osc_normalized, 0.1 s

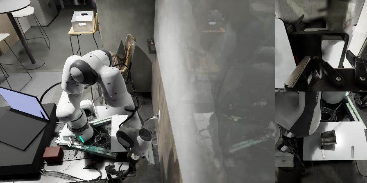R 316 -238 36, -26 -2 -97, 3 -100 1, 63. Camera 341 -699 1103, 4 73 -69, 100 -6 0

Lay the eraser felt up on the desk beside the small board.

[0.002, 0.059, 0.077, -0.012, 0.021, 0.143, -0.58]
